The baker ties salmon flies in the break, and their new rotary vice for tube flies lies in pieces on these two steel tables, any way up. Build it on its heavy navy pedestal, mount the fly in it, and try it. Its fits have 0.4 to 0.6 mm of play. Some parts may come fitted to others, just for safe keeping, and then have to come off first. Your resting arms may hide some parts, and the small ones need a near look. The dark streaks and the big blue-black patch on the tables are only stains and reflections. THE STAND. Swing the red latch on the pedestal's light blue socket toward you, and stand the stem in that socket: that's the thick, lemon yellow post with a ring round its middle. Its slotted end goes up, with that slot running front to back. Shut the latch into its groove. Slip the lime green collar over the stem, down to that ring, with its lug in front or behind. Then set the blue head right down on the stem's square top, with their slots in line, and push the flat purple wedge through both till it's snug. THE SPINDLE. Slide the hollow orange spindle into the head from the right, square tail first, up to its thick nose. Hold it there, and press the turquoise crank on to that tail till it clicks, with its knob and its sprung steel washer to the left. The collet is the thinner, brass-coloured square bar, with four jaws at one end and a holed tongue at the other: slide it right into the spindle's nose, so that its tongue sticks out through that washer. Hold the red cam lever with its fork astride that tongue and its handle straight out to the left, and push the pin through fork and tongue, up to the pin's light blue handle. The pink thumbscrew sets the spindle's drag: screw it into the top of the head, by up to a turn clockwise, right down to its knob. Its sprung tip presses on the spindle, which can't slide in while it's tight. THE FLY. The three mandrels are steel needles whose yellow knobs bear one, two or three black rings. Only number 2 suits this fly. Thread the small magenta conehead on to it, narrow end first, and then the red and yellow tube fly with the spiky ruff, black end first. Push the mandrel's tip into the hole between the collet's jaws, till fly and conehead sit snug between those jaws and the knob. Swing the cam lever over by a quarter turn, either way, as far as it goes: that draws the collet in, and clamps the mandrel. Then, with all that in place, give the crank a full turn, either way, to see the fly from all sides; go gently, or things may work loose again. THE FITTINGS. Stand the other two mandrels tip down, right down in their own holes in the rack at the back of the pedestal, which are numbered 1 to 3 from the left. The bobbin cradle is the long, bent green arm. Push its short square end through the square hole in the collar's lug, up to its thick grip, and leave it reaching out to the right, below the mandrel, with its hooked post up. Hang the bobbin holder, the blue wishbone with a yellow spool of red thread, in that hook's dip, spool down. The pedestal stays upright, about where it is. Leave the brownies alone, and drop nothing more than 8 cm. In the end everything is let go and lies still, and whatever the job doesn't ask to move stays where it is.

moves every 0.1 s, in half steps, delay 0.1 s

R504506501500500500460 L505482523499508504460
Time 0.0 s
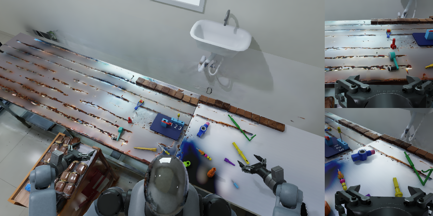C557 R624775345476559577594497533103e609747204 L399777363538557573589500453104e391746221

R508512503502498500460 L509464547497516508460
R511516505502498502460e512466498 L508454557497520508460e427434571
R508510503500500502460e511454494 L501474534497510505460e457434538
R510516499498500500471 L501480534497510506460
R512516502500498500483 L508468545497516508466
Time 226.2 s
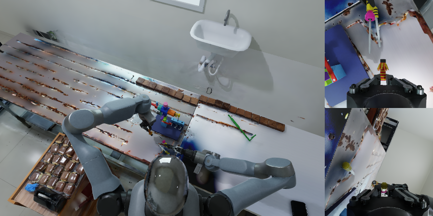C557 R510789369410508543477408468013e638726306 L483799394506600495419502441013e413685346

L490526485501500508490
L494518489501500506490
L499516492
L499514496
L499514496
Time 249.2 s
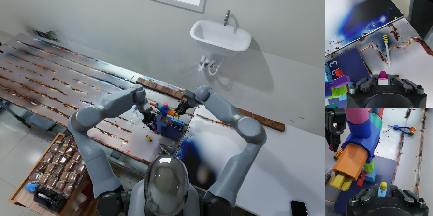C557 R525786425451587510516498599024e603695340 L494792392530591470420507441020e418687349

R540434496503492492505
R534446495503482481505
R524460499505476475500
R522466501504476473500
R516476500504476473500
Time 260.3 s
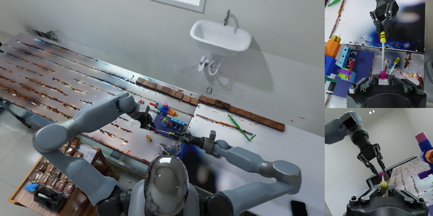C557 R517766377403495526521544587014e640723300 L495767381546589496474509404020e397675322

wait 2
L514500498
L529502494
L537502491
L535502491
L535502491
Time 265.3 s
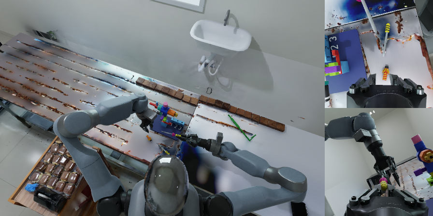C557 R527767374403495526521544587014e642723292 L486787389513599495438505422031e416671336

L483554508504516512500
L487538506503510510500
L493530505503506506500
L496528503503506504500
L494528501501504504500
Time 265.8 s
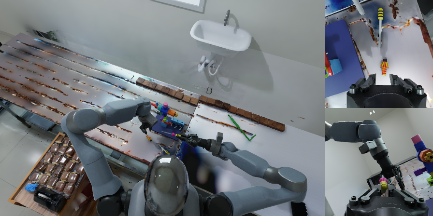C557 R527767374403495526521544587014e642723292 L482798391505600498430502429031e420673341

L496522499501504504500
L496518501
L498514500500502502500
L498514500500502502500
L500512502500504502500
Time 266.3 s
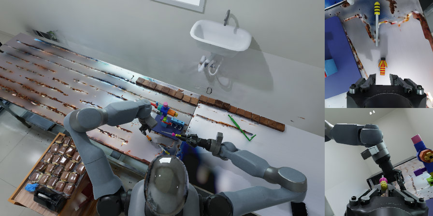C557 R527767374403495526521544587014e642723292 L481802391502600498428500431031e422675343

L498512502
L498510502500502502500
L498508502
L502504502
hold
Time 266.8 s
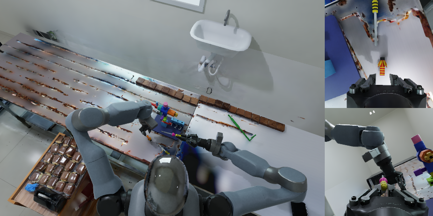C557 R527767374403495526521544587014e642723292 L481804391501600498427499432031e423676344

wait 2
L500518502
L500530502500502500500
L498526498
L500520500
L500518502
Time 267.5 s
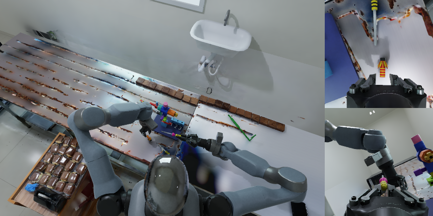C557 R527767374403495526521544587014e642723292 L481809392501600498426500433031e424677346

L500520500
L500516500
L500512500
L498510500
L498510502
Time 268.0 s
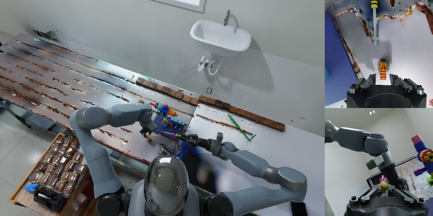C557 R527767374403495526521544587014e642723292 L481813392501600498426500433031e424679347

L498512502
L500510500
L500506500500500500468
L500502500500502500468
L500500500500500500478
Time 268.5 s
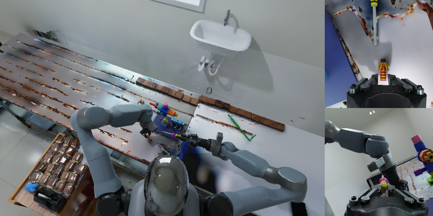C557 R527767374403495526521544587014e642723292 L481815392501600498426500433018e425680348

L500500500500500500487
L500500500500500500487
L500500500500500500487
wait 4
R496498501 L500470500
R492498501 L500440500500496500490
R488498502 L502422502
R492498499 L502452500
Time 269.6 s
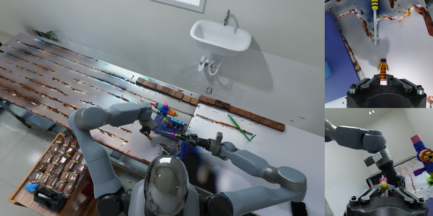C557 R526767375404496526521544587014e642723293 L480807392501600498427499432014e423677345

R490496499 L499454494499488494490e468488474
R488496500 L496440484497476490490e453488464
R486496498 L497436492501478490490
R486498500498500502490 L501438490501478490490
R486498500 L496434484499472490490
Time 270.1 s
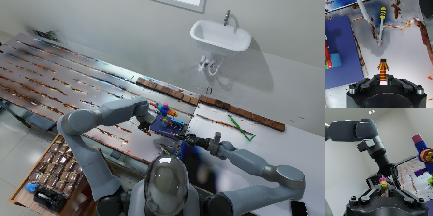C557 R524767375404496526521545587014e642723295 L480793390507600498438503422014e416673338

R488498500 L497446490499480492490
R488496500 L499446490499480492490
R486498500 L496440484499474490490
R488498498 L497444490501478492490
R490498499 L499456490499484494490
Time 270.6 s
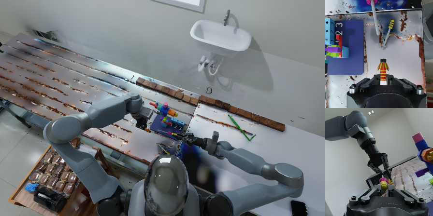C557 R521767376404495526521545587014e641723297 L479778388516599500459507409014e407670328

R490498499 L501460490497484494490e475504477
R490498499 L501462492499486494490e475504477
R492498499498500502490 L503470492499488494490
R494496499 L501476492499490496490
R495498497 L499486496
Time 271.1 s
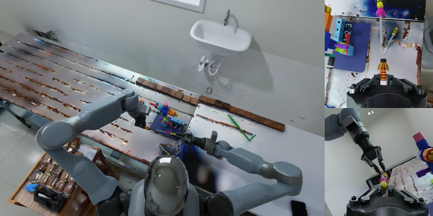C557 R519767376404495526521546586014e640723299 L479770386520598501470507405014e403669323

R494498497 L505490495
R492498499 L511492492500498498490
R492498499 L513492494
R494498499 L511494494500498498490e513482492
R494498499 L509494495e517480490
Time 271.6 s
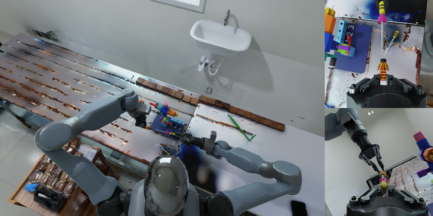C557 R518767377404495526521546586014e640723300 L481768385522598501473507404014e403668322

R494498499 L506492497500498500490
R494498497 L507494495
R495498497 L506496497
R497496496 L504496499
R498498498 L502498498
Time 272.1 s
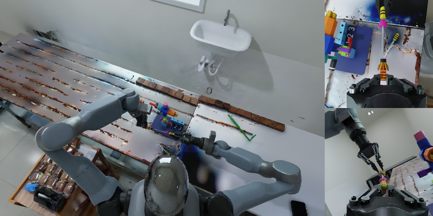C557 R517767377404495526521546586014e640723300 L482767384522598501474507404014e405666321

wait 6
L508500499502498498490
L514502498
L514502498502498498490
L510502499
L508504497e517482494
